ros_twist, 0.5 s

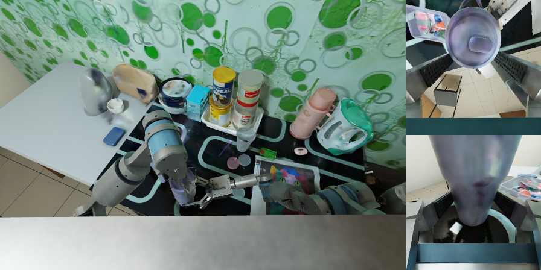R 309 88 172, -13 96 -26, 99 13 0, 74. L 290 88 349, 0 1 -100, -59 -80 0, 84. Base. Camera 55 -2 1006, 57 0 -82, -1 -100 0

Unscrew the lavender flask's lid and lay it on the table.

right_twist: {linear: {x: 0.000, y: 0.000, z: 0.000}, angular: {x: 0.00, y: 0.00, z: 0.00}}
right_gripper: {position: 0.033}
left_twist: {linear: {x: -0.007, y: -0.016, z: 0.004}, angular: {x: -0.01, y: -0.01, z: 0.70}}
left_gripper: {position: 0.043}
cmd_vel: {linear: {x: 0.000, y: 0.000}, angular: {z: 0.000}}
